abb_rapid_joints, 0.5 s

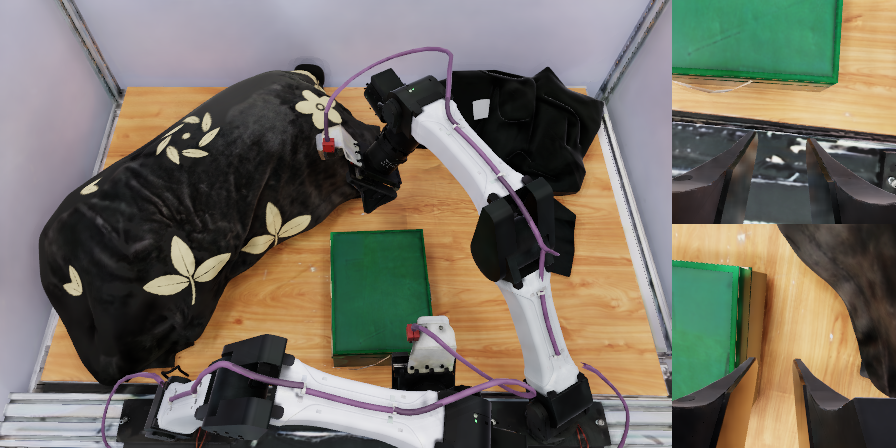R joints 29 135 133 -81 -37 -63, 367 -11 124, -22 57 -80, 98 13 -17, 29. L joints -99 124 108 -89 -49 -108, 47 -85 123, 76 5 -65, 6 -100 0, 37. Camera -147 11 952, 49 3 -87, 1 -100 -3
T_ROB_R: MoveAbsJ [29.1,134.8,132.5,-81.1,-36.7,-63.2], vmax, fine, tool0;
T_ROB_R: g_MoveTo 29.4;
T_ROB_L: MoveAbsJ [-99.2,123.5,108.3,-88.7,-49.2,-108.5], vmax, fine, tool0;
T_ROB_L: g_MoveTo 36.6;

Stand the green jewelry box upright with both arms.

Stop;
